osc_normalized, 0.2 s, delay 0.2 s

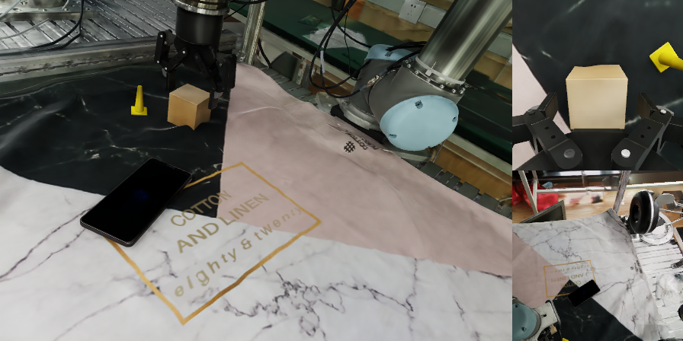R 362 -200 50, 0 1 -100, 32 -95 -1, 87. Camera 757 252 370, -66 -45 -60, -68 70 22

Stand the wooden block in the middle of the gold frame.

[0.001, 0.001, -0.007, 0.000, 0.000, 0.000, -0.09]
